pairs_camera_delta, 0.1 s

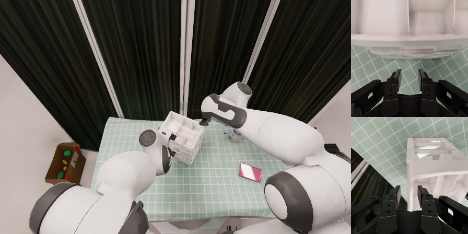R 149 19 998, -37 40 84, -47 70 -54, 30. L -47 182 997, 18 32 93, 87 40 -30, 30. Camera 1073, 0 -62 -79

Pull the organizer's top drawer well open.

R: position x=+0 y=+0 z=+2 rotation rx=-0.1 ry=+0.0 rz=+0.1 grip=+1 | L: position x=+16 y=+4 z=+16 rotation rx=+0.0 ry=-0.4 rz=-1.4 grip=+1
